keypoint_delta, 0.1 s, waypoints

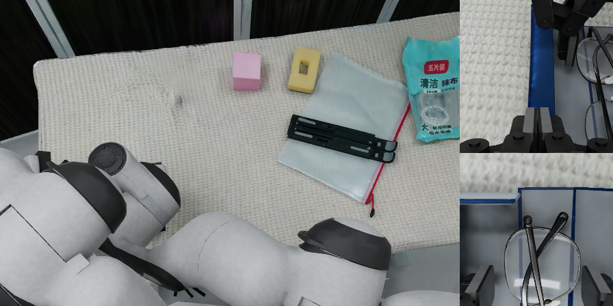R -211 1150 301, 0 100 0, 17 0 -98, 51. L -311 1126 340, 76 64 14, 20 -2 -98, 1. Camera 1180, 0 93 36, 100 0 0

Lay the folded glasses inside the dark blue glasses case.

R502487498499501494498500503 L500513500499501506501500497
